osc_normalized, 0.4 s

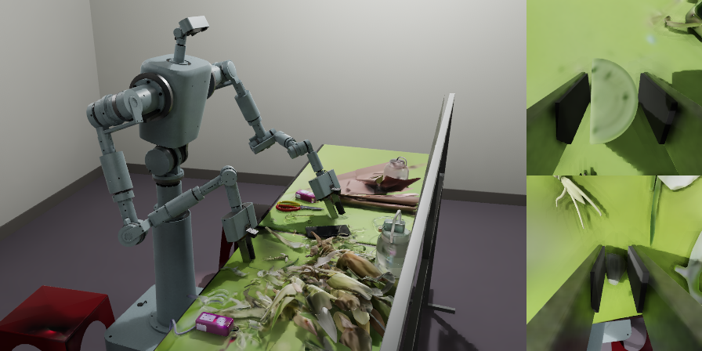R 378 -219 12, 25 -4 -97, -15 -99 0, 22. L 591 238 18, 48 -14 -87, -28 -96 0, 49. Camera 966 -1674 887, -32 88 -34, 94 34 0

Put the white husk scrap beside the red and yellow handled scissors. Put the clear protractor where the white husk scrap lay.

[0.014, 0.081, 0.246, -0.003, 0.004, 0.000, 0.60, -0.016, 0.027, 0.134, 0.000, 0.000, 0.000, 0.00]
